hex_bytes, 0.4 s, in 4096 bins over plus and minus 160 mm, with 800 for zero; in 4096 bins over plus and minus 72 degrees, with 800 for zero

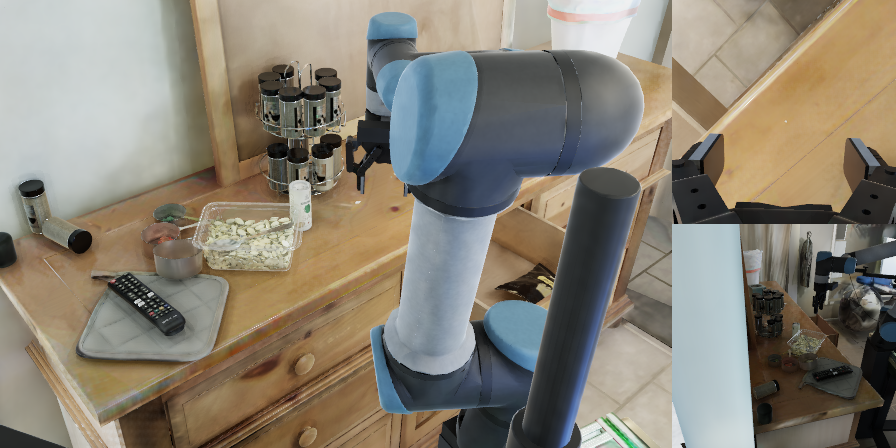R 85 663 1078, 0 100 1, -100 -1 10, 66. Camera 1083, 0 57 82, 100 0 0

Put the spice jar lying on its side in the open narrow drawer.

9C5D8E78C7EE7E1655381
